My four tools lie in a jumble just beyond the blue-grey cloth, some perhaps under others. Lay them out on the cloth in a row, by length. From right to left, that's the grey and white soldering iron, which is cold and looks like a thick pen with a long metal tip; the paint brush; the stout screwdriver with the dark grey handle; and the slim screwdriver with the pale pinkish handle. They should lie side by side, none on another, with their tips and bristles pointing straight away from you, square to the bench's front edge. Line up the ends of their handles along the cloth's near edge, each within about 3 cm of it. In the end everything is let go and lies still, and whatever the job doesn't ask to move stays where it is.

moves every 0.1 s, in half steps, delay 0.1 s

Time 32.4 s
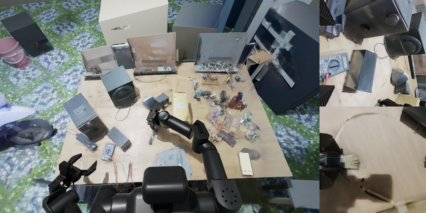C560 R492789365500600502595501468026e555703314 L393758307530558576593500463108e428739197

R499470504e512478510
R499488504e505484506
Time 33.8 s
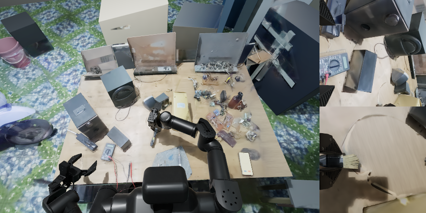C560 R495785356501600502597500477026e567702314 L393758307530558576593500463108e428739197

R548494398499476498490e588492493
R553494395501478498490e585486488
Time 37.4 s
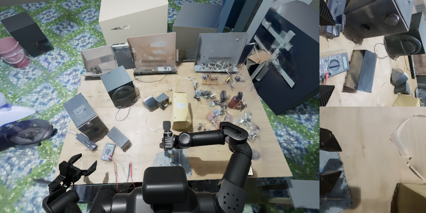C560 R512774326493599511600507504039e598690310 L393758307530558576593500463108e428739197

hold
hold
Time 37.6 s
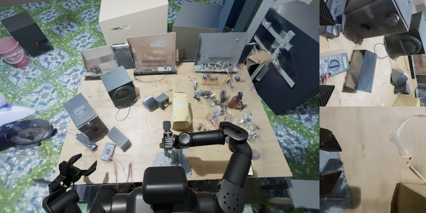C560 R512774326493599511600507504039e598690310 L393758307530558576593500463108e428739197

hold
hold
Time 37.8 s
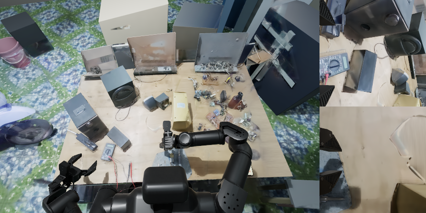C560 R512774326493599511600507504039e598690310 L393758307530558576593500463108e428739197

hold
hold
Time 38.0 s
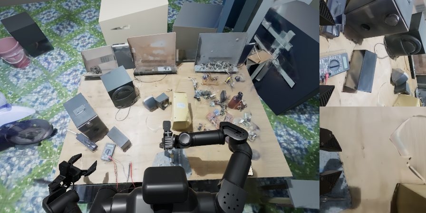C560 R512773326493599511600507504039e598690310 L393758307530558576593500463108e428739197

hold
hold
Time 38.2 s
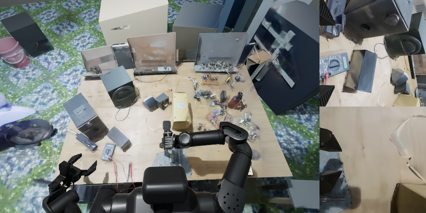C560 R512773326493599511600507504039e598690310 L393758307530558576593500463108e428739197

hold
hold
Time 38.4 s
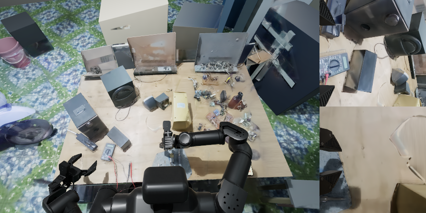C560 R512773326493599511600507504039e598690310 L393758307530558576593500463108e428739197

done
